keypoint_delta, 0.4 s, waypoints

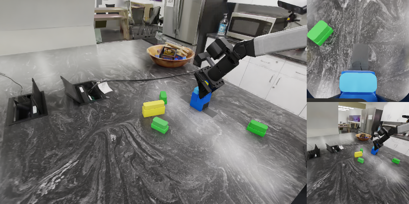R 253 377 609, -34 84 41, 77 0 64, 59. Camera 454, 3 58 82, 100 -5 0

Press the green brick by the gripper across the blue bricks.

R510458491491502486512503505
